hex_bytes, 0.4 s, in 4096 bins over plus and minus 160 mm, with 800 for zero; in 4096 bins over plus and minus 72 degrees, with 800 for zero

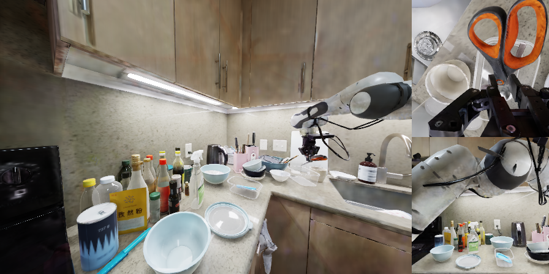R 723 216 787, 8 99 -7, -100 8 -2, 24. Camera 391, 0 7 100, 100 0 0

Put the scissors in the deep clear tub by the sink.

7F780A8097FD803802FFF
